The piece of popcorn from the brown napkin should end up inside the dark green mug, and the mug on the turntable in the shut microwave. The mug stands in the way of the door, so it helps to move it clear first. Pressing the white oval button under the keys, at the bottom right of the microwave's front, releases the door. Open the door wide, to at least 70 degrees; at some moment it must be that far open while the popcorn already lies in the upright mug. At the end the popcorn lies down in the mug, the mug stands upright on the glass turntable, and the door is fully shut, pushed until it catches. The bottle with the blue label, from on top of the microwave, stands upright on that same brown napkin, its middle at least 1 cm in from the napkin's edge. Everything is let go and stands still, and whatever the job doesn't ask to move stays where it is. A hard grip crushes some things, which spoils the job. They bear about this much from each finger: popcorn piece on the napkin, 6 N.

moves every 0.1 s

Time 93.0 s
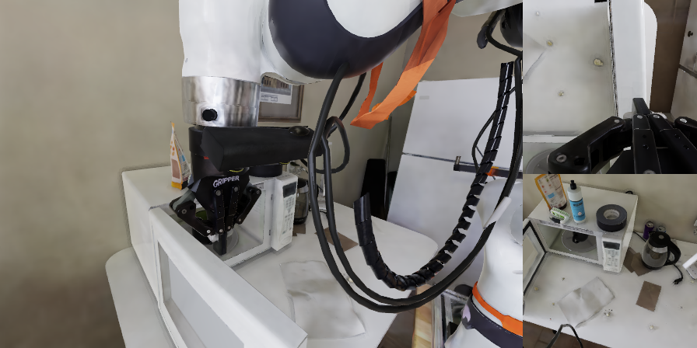C517 R491552314498600503425501434000e609461326

R472518457497503498500
R477518467498502499500
R484528480
R489536489
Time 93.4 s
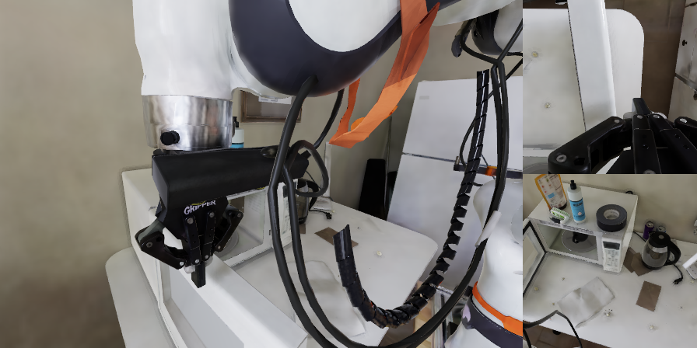C517 R486558306501600500425501434000e601464327

R492532493
R506528502501502503500
R520524510502502504500
R524517513502502504500
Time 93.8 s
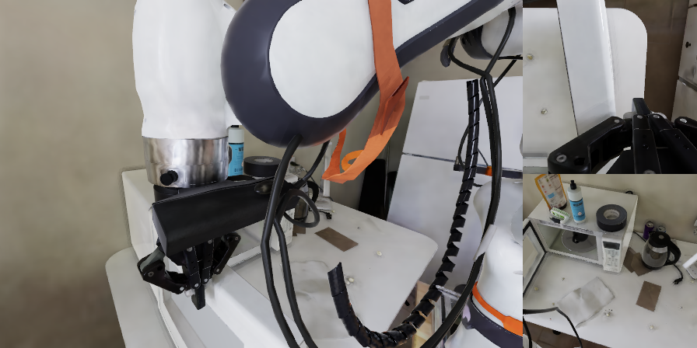C517 R487567307503600500424502435000e599464328

R532509521503502505500
R538502526504501506500
R544499530504501506500
R540498525503501506500
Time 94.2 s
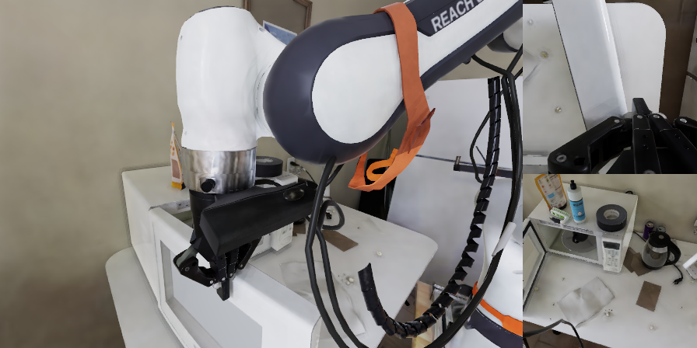C517 R494569314501600503424503435000e606462327

R540498526503501506500
R540498528502501507500
R541499531503500507500
R535500526502500507500
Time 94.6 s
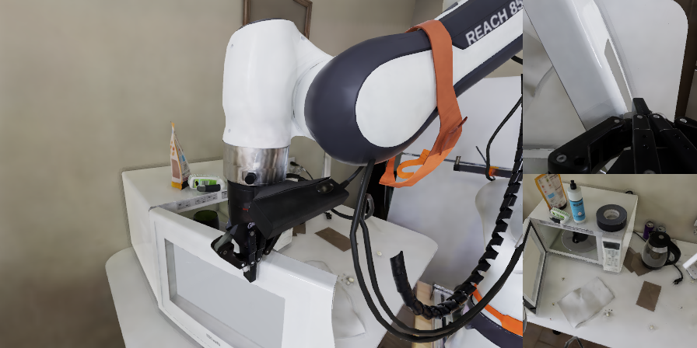C517 R504569323499600506424503435000e617460325

R535500528502501507500
R534500530502501507500
R535500535503501507500
R529500529502500506500
